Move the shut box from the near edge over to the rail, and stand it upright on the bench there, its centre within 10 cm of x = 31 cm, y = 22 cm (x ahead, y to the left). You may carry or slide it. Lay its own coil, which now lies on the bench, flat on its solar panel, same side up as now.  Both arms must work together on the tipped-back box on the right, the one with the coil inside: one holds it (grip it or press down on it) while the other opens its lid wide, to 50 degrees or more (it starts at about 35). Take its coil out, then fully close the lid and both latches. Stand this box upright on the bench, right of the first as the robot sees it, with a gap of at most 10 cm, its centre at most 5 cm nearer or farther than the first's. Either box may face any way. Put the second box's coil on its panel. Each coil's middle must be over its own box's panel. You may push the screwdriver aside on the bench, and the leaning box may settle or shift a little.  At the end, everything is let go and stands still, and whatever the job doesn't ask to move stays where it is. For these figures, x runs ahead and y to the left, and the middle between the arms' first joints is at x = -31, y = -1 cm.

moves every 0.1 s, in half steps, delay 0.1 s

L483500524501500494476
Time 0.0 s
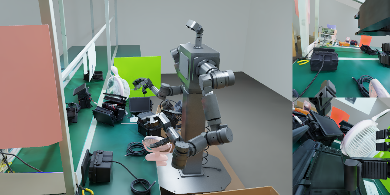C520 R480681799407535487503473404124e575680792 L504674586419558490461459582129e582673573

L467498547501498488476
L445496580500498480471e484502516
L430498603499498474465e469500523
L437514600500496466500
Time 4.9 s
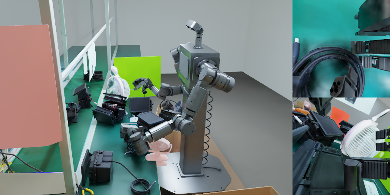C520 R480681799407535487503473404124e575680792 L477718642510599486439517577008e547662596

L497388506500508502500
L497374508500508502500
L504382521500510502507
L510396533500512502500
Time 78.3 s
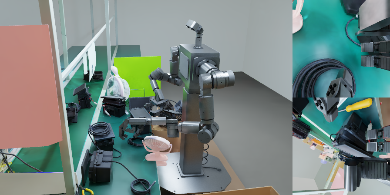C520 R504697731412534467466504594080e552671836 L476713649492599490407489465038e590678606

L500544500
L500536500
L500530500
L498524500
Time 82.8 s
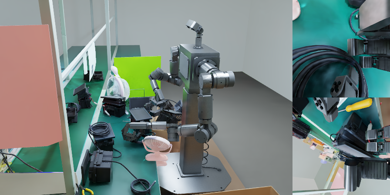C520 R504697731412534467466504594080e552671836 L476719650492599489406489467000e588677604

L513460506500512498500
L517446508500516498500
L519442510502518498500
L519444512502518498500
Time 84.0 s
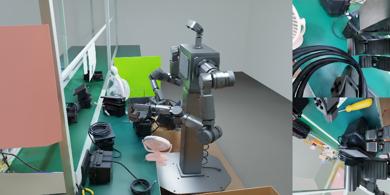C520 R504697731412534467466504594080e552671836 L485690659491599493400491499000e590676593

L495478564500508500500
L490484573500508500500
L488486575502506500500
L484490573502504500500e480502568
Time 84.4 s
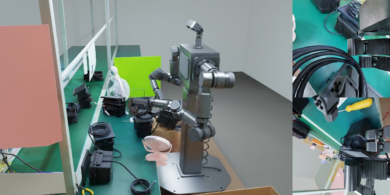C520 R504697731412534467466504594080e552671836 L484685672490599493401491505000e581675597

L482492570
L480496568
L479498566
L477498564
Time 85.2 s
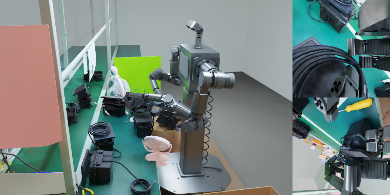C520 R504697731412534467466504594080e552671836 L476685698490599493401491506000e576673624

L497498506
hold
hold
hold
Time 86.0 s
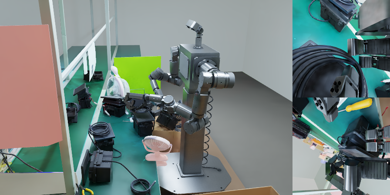C520 R504697731412534467466504594080e552671836 L478687696490599493401491506000e579673624

L514522485
L505524492
L500514498498502500522
L500502500498502500522
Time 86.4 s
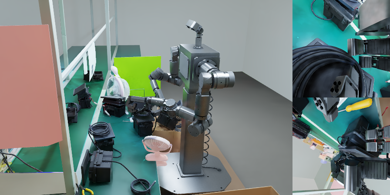C520 R504697731412534467466504594080e552671836 L480691694490599493401491506005e583675622

L500492500500500500529
L500488500500500500519
L500490500500500500515
L500492500500500500508
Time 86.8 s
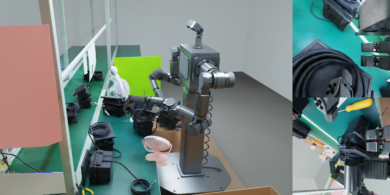C520 R504697731412534467466504594080e552671836 L480690694490599493401491507038e581675621

L498478500
L498462500
R505504489500502502500 L495442489502502498500
R511510477499502506500 L494428477
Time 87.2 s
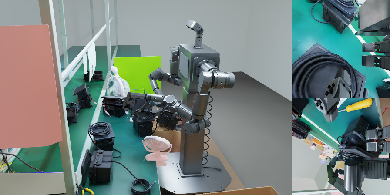C520 R504697730412534468467504594080e553671835 L480683694490599493401491508043e576673617

R519514460497500508500 L493438433499514494500
R522518448497500510500e524522464 L496454395497526490500
R524520442497500510500 L496466373495526487500
R524518442495502509500 L496466371495526487500
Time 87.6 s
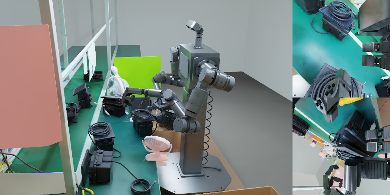C520 R508700722410528467467503594080e557675829 L480671679496600495402497520043e560664593

R522518444495502509500 L492478358491518495500e456294300
R522518446497502510500 L498488355492512501500e536370357
R513514455e538516448 L511498368496508500500
R506512462e530512449 L516500377496508498500
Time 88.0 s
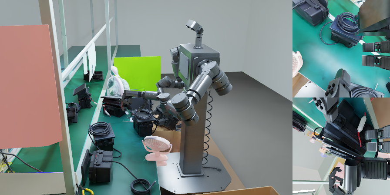C520 R513704710408521467467503594080e563679820 L481668652500600492405502532043e552632554

R502506480 L511502403498506496500
R500500496 L508502426498506498500
L504502464
Re509502491 L501502490
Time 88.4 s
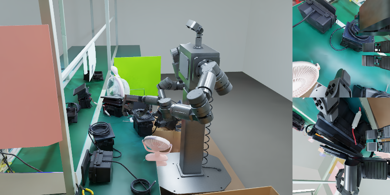C520 R514705706408521467467504594080e567680815 L483668635501600491407504537044e564624543

Re509502489
hold
hold
hold
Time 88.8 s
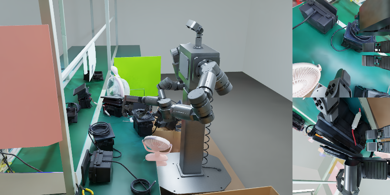C520 R514705707408521467467503594080e567680814 L483669634501600491407505537044e565623542

R490500497500496500500
R480500496
R474500495
R474500495500502498500
R473498493500506496500e501502470
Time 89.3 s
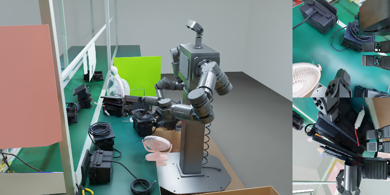C520 R510706706408521466466503594080e564680813 L483669634501600491407505537044e565623542

R471498493500510496500e506504464
R463496492501512494500
R459500491503512494500
R457498489503514494500
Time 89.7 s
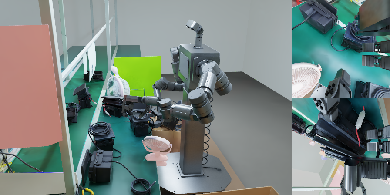C520 R503705704407525473473504596081e562680807 L483669634501600491407505537044e565623542

R457498489501514494500
R455496489501512494500
R455498491501512494500
R455496489501514494500
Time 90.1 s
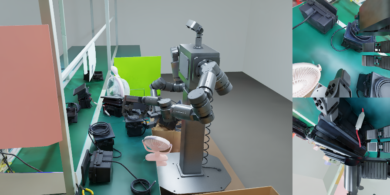C520 R494705702406530482482504598081e559680801 L483669634501600491407505537044e565624542

R455498489501514494500
R453498489501514494500
R455498491501514492500
R454496493501508494500
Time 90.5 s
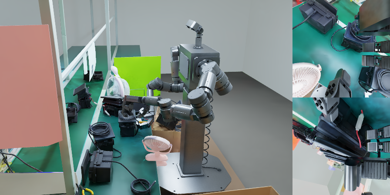C520 R484705700407535492493503600081e554678795 L483669634501600491407505537044e565624542

R452498497501502494500
R452498499499500494500
R452498499499500494500
R452498499501500492500
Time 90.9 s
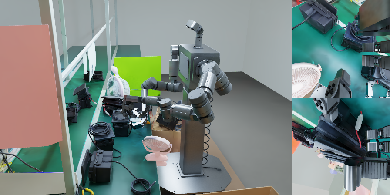C520 R474705700408539494495504600081e546675792 L483669634501600491407505537044e565624542

R452498499501500492500
R452496499501500494500
R454498497499500494500
R454498497499500492500
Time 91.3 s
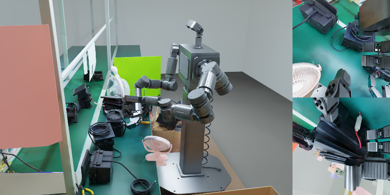C520 R464705699410544495496503600081e535670789 L483669634501600491407505537044e565624542

R452498499501500492500
R452496497501500494500
R454496497499500492500
R472498499
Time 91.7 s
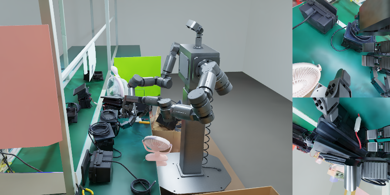C520 R454705699413548495496503600081e526662787 L483669634501600491407505537044e565624542

R488498499
hold
hold
hold
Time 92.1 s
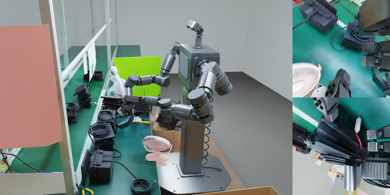C520 R451705700414550495496503600081e522659786 L483669634501600491407505537044e565624542

hold
R512498501
R524496503
R541492509
R555488514
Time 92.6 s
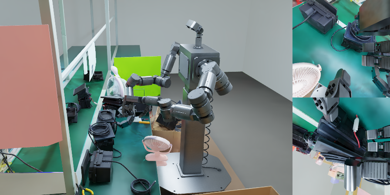C520 R454703700414550495497504600081e525662787 L483669634501600491407505537044e565624542

R562478525
R563466533
R566456540
R566450543
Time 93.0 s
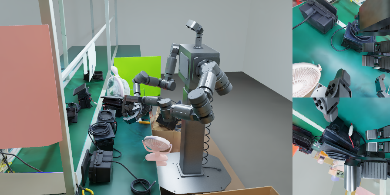C520 R467697705414550495497504600081e534670793 L483669634501600491407505537044e565624542

R552460536
R539470526
R519486514
R504498504
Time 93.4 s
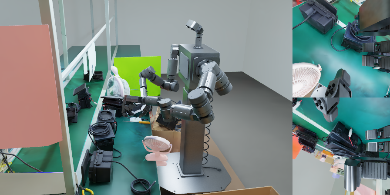C520 R476689712414550495497504600081e540674798 L483669634501600491407505537044e565624542

hold
hold
hold
hold
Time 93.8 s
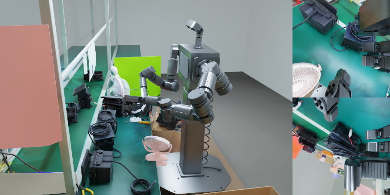C520 R477689712413550495497504600081e541674798 L483669634501600491407505537044e565624542

hold
hold
hold
hold
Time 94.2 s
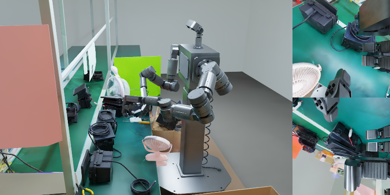C520 R477689712413550495497504600081e541674798 L483669634501600491407505537044e565624542

hold
hold
hold
hold
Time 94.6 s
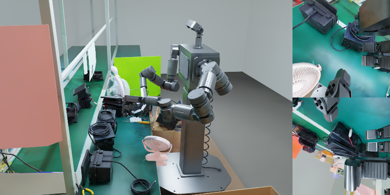C520 R477689712413550495497504600081e541674798 L483669634501600491407505537044e565624542

done
